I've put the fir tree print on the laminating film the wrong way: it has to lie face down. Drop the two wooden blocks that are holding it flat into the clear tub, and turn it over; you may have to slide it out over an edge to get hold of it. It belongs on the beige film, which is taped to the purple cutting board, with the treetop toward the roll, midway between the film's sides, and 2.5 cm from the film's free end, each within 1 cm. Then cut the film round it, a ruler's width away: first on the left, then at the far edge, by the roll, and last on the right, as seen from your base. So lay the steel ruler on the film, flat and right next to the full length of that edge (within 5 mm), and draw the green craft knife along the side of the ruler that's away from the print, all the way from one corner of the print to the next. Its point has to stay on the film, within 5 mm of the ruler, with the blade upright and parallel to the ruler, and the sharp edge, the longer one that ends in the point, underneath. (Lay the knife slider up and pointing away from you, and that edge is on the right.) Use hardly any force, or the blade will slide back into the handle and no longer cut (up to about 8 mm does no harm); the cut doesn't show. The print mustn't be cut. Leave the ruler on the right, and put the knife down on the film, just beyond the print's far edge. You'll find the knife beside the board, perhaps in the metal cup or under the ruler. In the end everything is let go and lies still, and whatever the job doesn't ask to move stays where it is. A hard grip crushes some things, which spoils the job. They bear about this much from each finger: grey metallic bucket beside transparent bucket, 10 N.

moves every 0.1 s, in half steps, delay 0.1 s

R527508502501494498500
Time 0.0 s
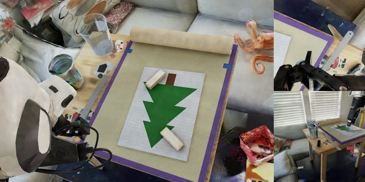C556 R423644313487599510401488489088e457575189

R553516506501486498500
R582524510503480497491
R597528513504478495491
R602530514505476494493
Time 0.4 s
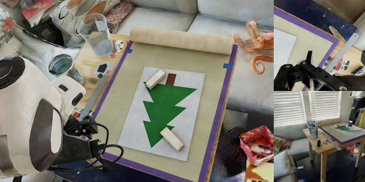C556 R431647314486599509402488482079e458575190

R599530514507476492494
R599530514507476492494
R598530516507474492500
R570522513505480494500
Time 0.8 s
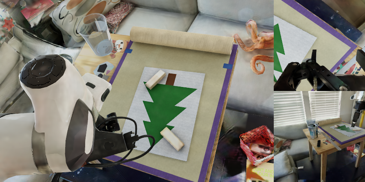C556 R444650315487599509404490473072e459575190

R573522513505480494495
R578522514505480494495
R592526516507476492500
R573522513505482494500
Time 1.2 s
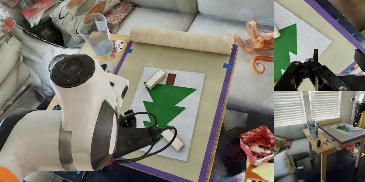C556 R456654316488599509408492462067e460574192

R575522515505482494494
R578524514505480494494
R590528515505476491500
R573522513504482493500
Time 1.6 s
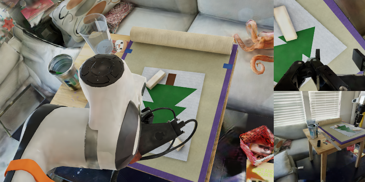C556 R465657318489599509411494455061e461574193

R576522513504482493494
R572520515505482494494
R575518515505480494500
R572516515505482494500
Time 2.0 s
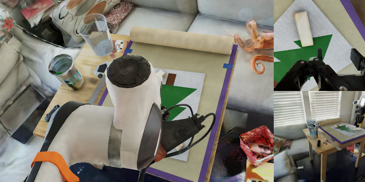C556 R475661318489599510415496448055e463573196

R555510513502488494500
R546506514502490494500
R541502514502490494500
R541502514502490494500
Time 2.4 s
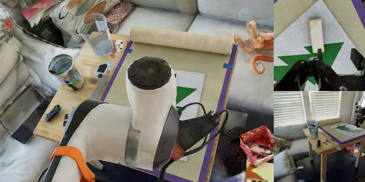C556 R482663319489599510418497442055e464572198

R541502514502490494500
R538502514502492494500
R536500513502492494500
R536500513502494494500
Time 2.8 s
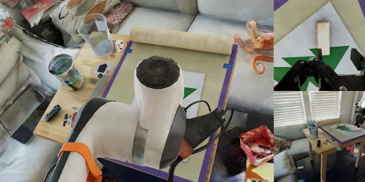C556 R485664319489599510420497440055e464572200

R535500512502494494500
R529498512504494495500
R523496510504496495500
R519496509501496496500
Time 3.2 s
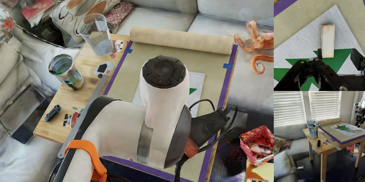C556 R487665320490599510421498438055e464572201

R516494509
R516494509
R516494509
R515496507
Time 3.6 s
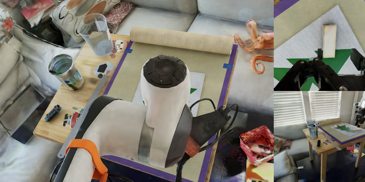C556 R488665320491599510422499438055e464572201

R510498504
R506500502
hold
hold
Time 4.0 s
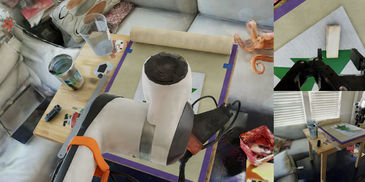C556 R490664321491599510422500437055e464571202

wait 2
R498512499
R500526497
R500536497
R498542496
R497540495
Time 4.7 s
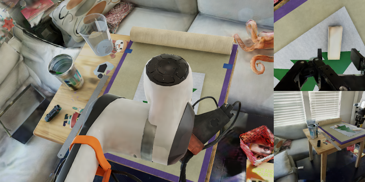C556 R490667321492599510422500437055e464571203

R495532496
R495526496
R495524496
R494524495
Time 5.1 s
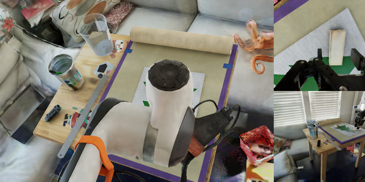C556 R491671321492599509422500437055e465571205

R494520495
R494520495
R493518496
R493514496
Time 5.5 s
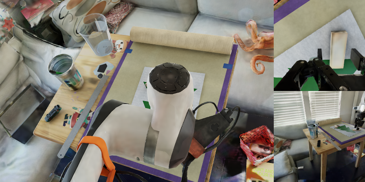C556 R491673321492599509422500437055e465571206

R491510495
R491508495
R491506495
R491506495
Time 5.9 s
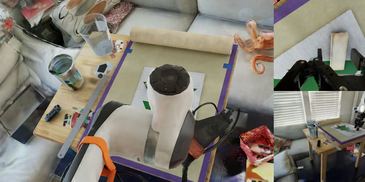C556 R491674321492599509422500437055e465571206

R493502496
R494500498
R496496499
R496496499
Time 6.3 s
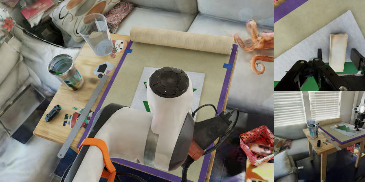C556 R490675321492599510422500437055e465571206

R496496499
R496498499
hold
hold
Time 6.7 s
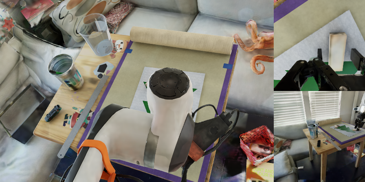C556 R490675321492599510422500437055e465571205

hold
hold
R499500502502500501460
R499500502500500500460
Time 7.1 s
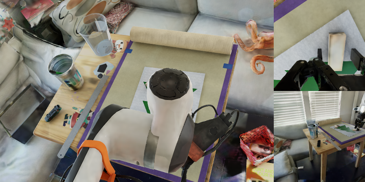C556 R490675321492599510422500437054e465571205

R499500502500500500460
R500500500500500500460
R500500500500500500466
R502500501500500500474
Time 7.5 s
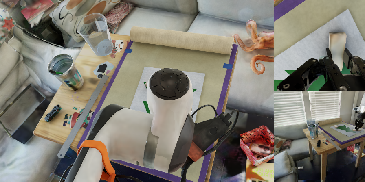C556 R490675321491599510422500437026e465571205

R502500501500500500474
R502500501500500500474
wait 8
R500490500
R500478500
R495458509500502500490
R490438515
R474432533502506501490
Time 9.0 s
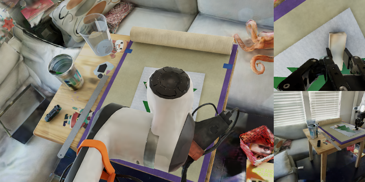C556 R490672322492599512422501437026e465571205

R461434548500510503490
R458446548499512502490
R456458557496512502490
R455470564496514502490
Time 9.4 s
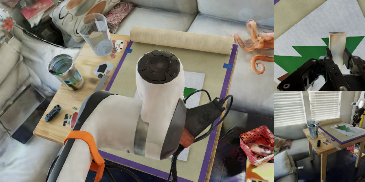C556 R485663329491598517421503439026e465571205

R453474576496516502490
R463484561494514500490
R464484566496514502490
R462482571497514500490
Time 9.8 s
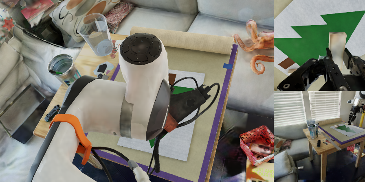C556 R478659338490598519418502443026e464570211

R458478582499516502490
R465482568497514500490
R463484574500514500490
R462484578500514500490
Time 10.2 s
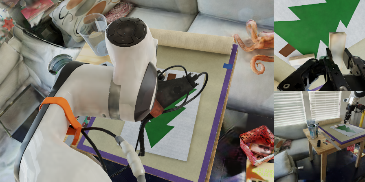C556 R473656347490597520415502447026e463569218

R455480585502516501490
R464486572500514500490
R461486575500514500490
R460486579502514501490
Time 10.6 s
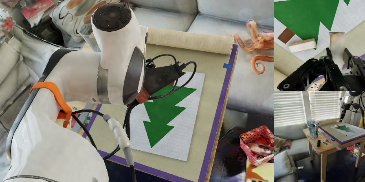C556 R466653358490597523412502452026e461569226

R454482590502516501490
R463486574502514501490
R460486577502514501490
R459486581502514501490
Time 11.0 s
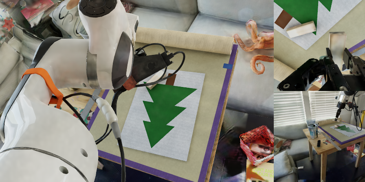C556 R461650367490596526410503456026e459570232

R452482588502516501490
R461488575500514503490
R459488578500514503490
R459488581500514503490
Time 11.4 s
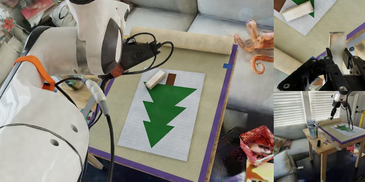C556 R455646377490595529408503461026e457571239

R452484588502516501490
R458488572499512502490
R457490574499512502490
R457488577499514502490
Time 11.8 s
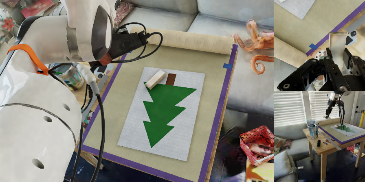C556 R449643387491594532406503466026e455574247

R453486584499516502490
R461490569496514502490
R460494571496514502490
R458496575496514502490
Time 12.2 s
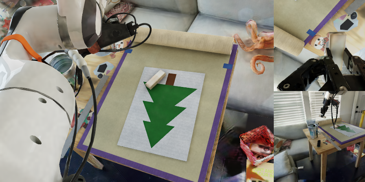C556 R442640399491593536404502471026e452578256

R455494583499516502490
R463500564496512502490
R462504568496514502490
R460506574496514502490
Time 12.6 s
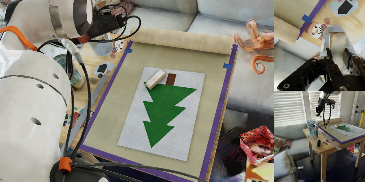C556 R436638408491592539403501476026e449583264

R455504583497516500490
R451514587499516502490
R451524590499518502490
R468526567497514500490
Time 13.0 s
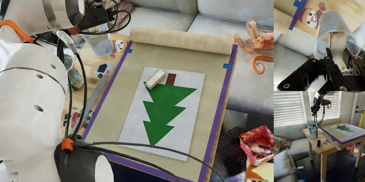C556 R429637419492591541402500481026e446590273

R482542548496512499490
R494552532494510498490
R501544517494508498490
R502544510494506498490
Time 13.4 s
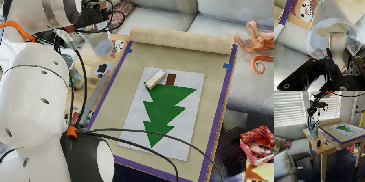C556 R426642425493591541401499483026e444596279

R505542507497506497490
R506540505497506497490
R505542504498506499490
R504536501498506499490
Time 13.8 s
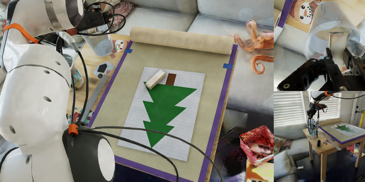C556 R425646426493591541401500484026e444597280

R506534500498506499490
R505534497496506499490
R504534495496506499490
R503536497496506499490
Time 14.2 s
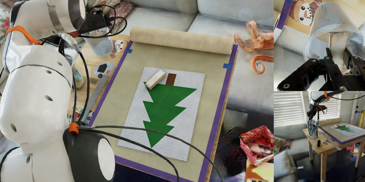C556 R426649426493591541401500484026e444598281

R503534497
R503530497
R503524497
R503520497
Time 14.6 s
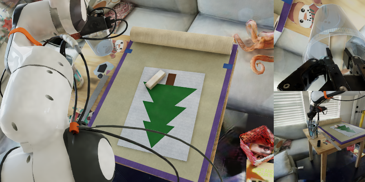C556 R426651426493591540401500484026e444598281

R503518497
R503518497
R503518497
R501516498
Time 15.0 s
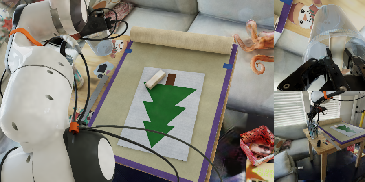C556 R426652426493592540401499485026e444598281

R503510500
R503504500
R504500501
R504498501
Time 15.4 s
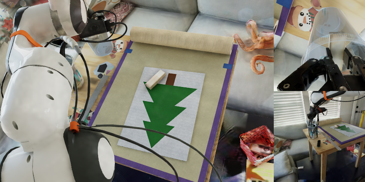C556 R426654426495592539401500487026e444598281

hold
hold
hold
hold
